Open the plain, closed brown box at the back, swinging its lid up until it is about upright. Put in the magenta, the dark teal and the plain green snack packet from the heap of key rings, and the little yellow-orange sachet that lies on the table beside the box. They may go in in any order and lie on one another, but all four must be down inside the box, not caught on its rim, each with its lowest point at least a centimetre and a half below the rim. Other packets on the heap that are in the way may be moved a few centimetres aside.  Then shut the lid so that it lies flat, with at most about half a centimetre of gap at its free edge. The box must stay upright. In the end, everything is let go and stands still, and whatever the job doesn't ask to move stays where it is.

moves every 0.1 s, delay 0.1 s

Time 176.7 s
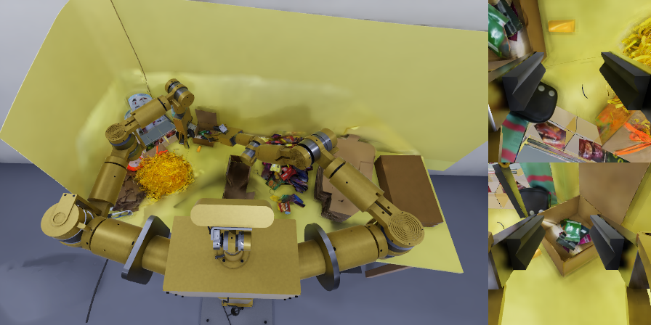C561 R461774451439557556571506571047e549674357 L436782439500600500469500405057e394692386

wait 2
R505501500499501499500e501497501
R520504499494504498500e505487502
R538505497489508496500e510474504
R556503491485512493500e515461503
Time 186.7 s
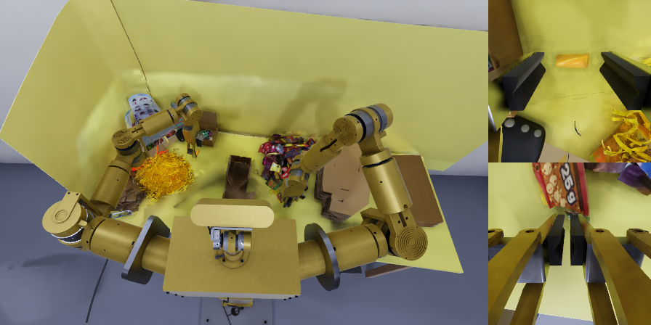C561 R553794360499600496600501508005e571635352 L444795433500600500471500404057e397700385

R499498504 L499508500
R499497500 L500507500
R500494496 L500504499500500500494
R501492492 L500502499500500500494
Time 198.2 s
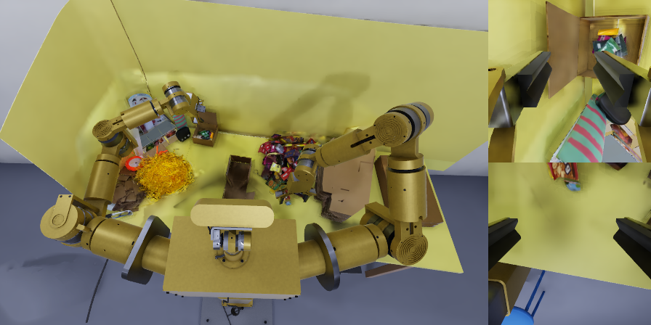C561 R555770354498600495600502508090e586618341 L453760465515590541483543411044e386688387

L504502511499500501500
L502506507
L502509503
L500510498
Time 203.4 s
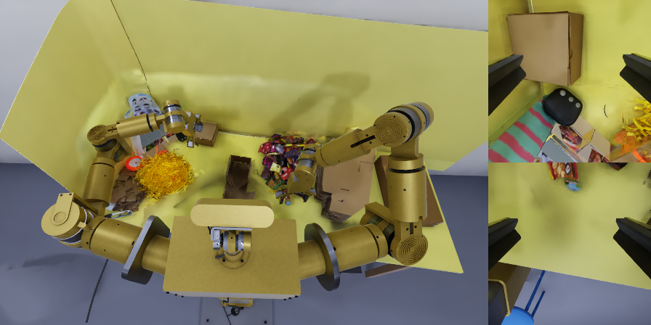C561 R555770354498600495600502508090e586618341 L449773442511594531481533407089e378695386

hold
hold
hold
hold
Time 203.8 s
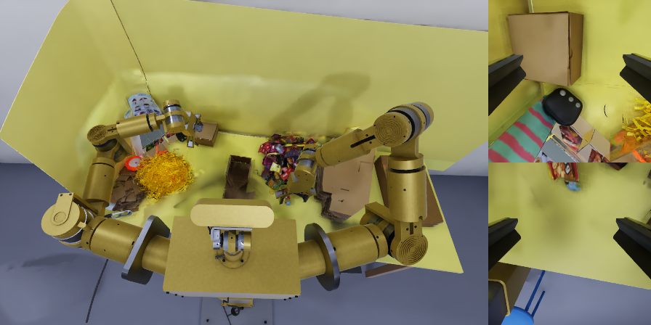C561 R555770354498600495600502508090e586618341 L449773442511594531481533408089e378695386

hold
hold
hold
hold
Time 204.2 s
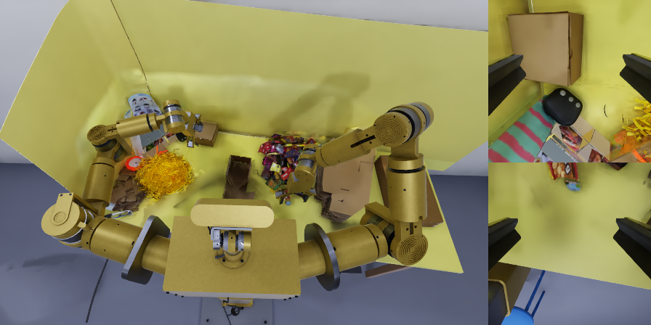C561 R555770354498600495600502508090e586618341 L449773442511594531481533407089e378695386

hold
hold
hold
hold
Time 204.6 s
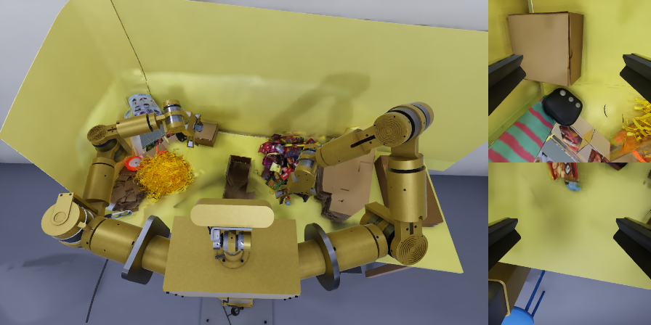C561 R555770354498600495600502508090e586618341 L449773442511594531481533407089e378695386

done
